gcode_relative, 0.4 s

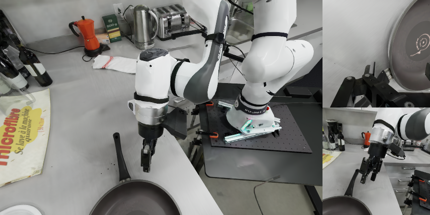R 414 305 576, 3 41 -91, 7 91 41, 78. Camera 360 507 1100, 5 -64 -77, -100 -7 0

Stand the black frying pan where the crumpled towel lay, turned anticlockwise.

M2
